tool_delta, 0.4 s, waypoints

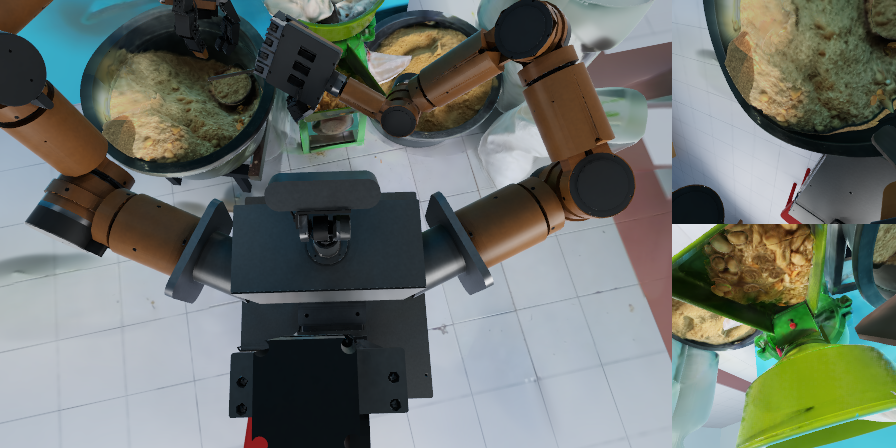R -126 805 600, -2 75 67, 46 60 -66, 0, tips -105 -87 135, -89 -100 132, -51 -89 107, -37 -90 42, -19 -109 34. L -307 823 641, -7 77 -64, 30 63 72, 60, tips -94 72 151, -112 137 153, -84 150 151, -37 91 42, -18 109 36. Camera 1591, -1 97 25, 100 1 0

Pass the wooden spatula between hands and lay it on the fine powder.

R524594481502456495500t501500500i500500500m500500500r500500500l500500500 L507496497500500500499t500500500i500500500m500499500r500500500l500500500
